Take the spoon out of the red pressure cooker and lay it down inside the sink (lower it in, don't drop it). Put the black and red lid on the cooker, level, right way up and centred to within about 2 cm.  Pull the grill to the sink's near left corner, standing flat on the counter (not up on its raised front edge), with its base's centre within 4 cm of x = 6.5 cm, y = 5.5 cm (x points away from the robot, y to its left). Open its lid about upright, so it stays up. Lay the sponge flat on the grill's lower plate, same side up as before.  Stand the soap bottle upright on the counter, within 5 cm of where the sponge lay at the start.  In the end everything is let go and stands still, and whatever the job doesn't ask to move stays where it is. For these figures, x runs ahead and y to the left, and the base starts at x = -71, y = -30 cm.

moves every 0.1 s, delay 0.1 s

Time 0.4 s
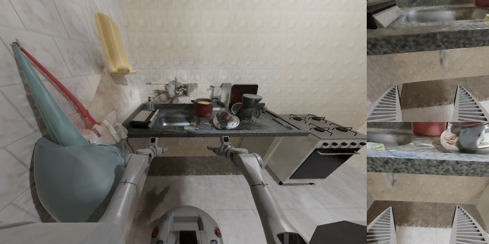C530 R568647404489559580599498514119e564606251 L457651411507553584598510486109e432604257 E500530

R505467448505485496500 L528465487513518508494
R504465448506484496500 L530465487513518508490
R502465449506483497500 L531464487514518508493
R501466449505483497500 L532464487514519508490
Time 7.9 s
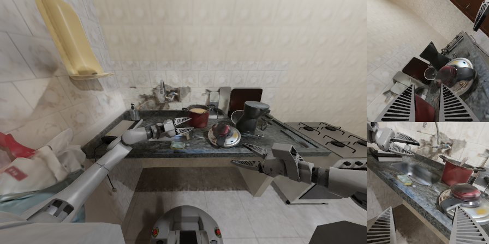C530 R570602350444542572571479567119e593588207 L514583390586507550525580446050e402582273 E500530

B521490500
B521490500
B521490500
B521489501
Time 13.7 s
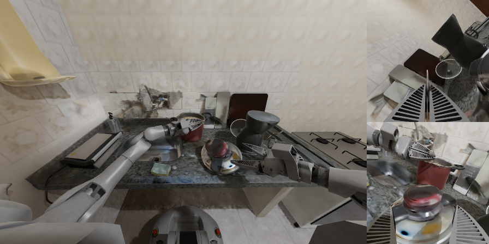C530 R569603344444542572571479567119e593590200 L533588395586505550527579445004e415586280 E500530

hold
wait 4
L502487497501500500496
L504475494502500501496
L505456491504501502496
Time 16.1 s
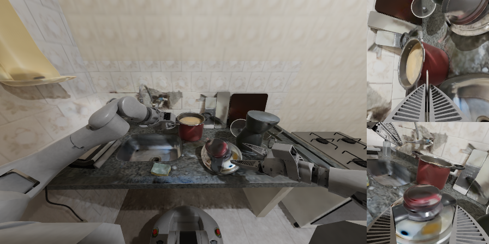C530 R569603344444542572571479567119e593590200 L486595382538564567491575434004e390557277 E500530

L473558512493492508496
L475558512493492508496
L478558511492493507496
L481559512492494507496
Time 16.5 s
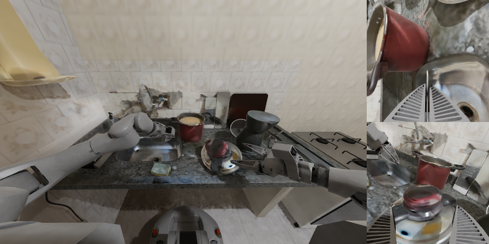C530 R569603344444542572571479567119e593590200 L476621386523575562490565425004e394558283 E500530

L483560513491494508496
L488560515489495510496e529502535
L492558519488496512496e538497543
L494549526488496512496
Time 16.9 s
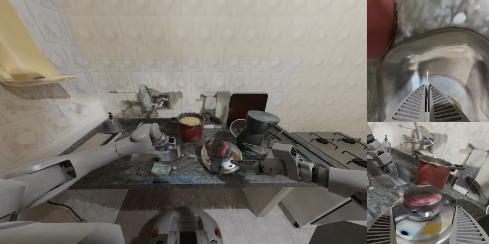C530 R569603344444542572571479567119e593590200 L470649389507587548486549414004e405561294 E500530

L499547526488497512496
L503539519492499508496
L505531513496500504496
L503528505e520499510
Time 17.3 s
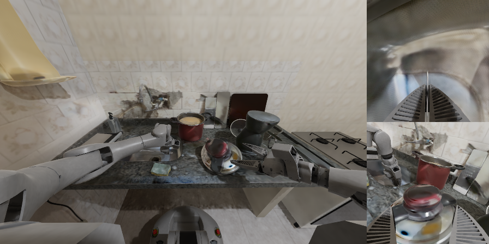C530 R569603344444542572571479567119e593590200 L469667396495593537483536408004e421561306 E500530

L502525501e513499506
L498508505501499501530
L499501502500500501530
L500500501500500500521
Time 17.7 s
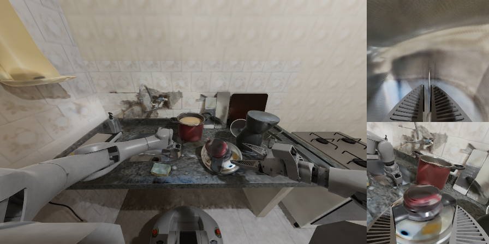C530 R569603344444542572571479567119e593590200 L470673396495593536483535408030e425561308 E500530

hold
hold
hold
hold
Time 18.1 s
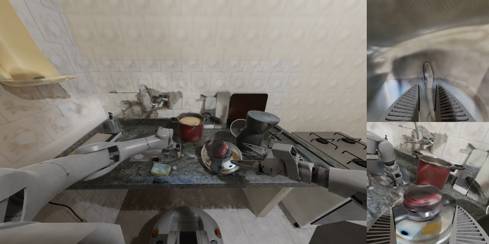C530 R569603344444542572571479567119e593590200 L469673396494593536483535408033e425561308 E500530

hold
hold
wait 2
R494504507 L498494500503498498500
R488507513 L496488501506495495500
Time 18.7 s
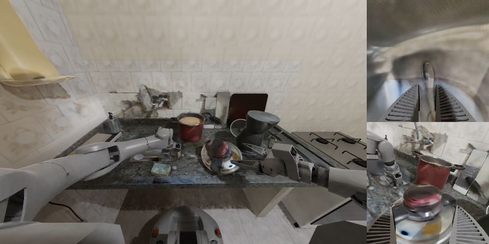C530 R569604344444542572571479567119e593590201 L470672397496592538484537408033e423562306 E500530

R481513522 L491481501510492492500
R475517529 L488476500513490489500
R478514528501499500500 L482474495515489488507
R482510525 L478474490515488489507
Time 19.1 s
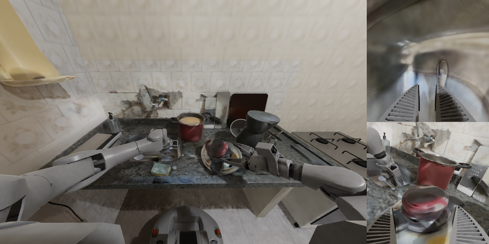C530 R559610353444542571570480568119e593593206 L467659401503583556503556417036e411566296 E500530

R487507520 L471475481516489492506
R491505515 L466473476517490494500
R493505512 L460476469517490497500
R493505511 L457477466517491499500
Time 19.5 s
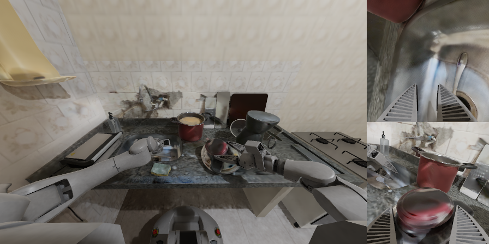C530 R554613360443541571570479568119e593596212 L453643397500563577522575438040e398573275 E500530

R497503507 L458479464516492499505
R500501503 L461481464516492499505
L474490469511495499500
L484498475506497499500
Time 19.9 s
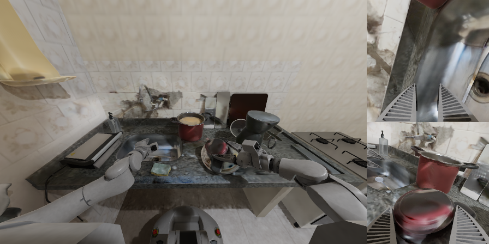C530 R554613361443541571570479568119e593596214 L436630387491542590529588462044e392576254 E500530

R500501501500500500460 L493500487503499500500e501505478
R500501501500500500460 L501504493e502505490
R500501500500500500460 L503503497
R500500500500500500460
